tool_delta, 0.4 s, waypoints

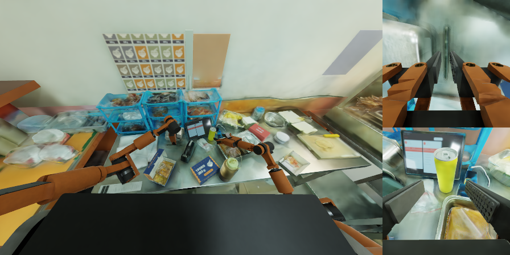R 215 660 524, -41 57 71, 87 0 49, 71. L -127 723 512, -1 98 21, 4 21 -98, 17. Base. Camera 771, 0 73 69, 100 -1 0

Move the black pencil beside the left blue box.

R501500500500499500502 L502501522500500500502 B500500500
